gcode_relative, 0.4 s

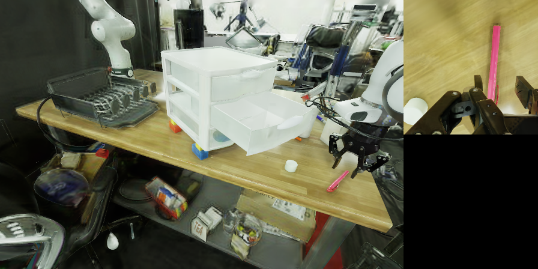R 369 -44 51, 0 0 -100, -98 -19 0, 41. Camera 177 527 438, 75 -39 -54, -45 -89 2

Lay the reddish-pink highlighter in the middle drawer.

G91 G1 X0.4 Y0.0 Z0.0 A0.0 B0.0 C0.0 S40.1
